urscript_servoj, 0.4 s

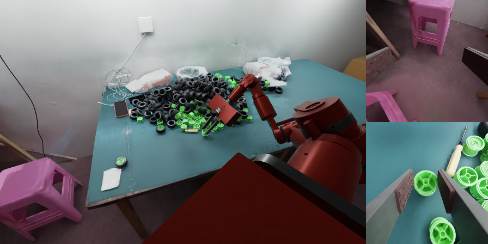R joints 127 -42 -80 -62 74 113 -83, 441 -502 49, 21 60 -77, 94 -33 -1, 31. L joints -79 -88 104 -102 17 43 -22, 549 409 -122, 76 2 -65, 2 -100 -1, 94. Torso joints 575. Base. Head -42 42. Camera 96 -39 611, 55 -50 -67, -67 -74 0
servoj([2.2217, -0.7303, -1.3963, -1.0843, 1.2916, 1.9715, -1.4414]) # right
rq_move(171) # right
servoj([-1.3723, -1.5361, 1.8076, -1.7795, 0.3042, 0.7533, -0.3767]) # left
rq_move(0) # left
set_torso([0.575])
set_base([0.000, 0.000, 0.0000])
set_head([-0.7317, 0.7332])

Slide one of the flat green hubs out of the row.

servoj([2.1894, -0.7437, -1.3957, -1.0643, 1.2884, 1.9396, -1.4744]) # right
rq_move(255) # right
set_base([0.000, 0.000, -0.0005])
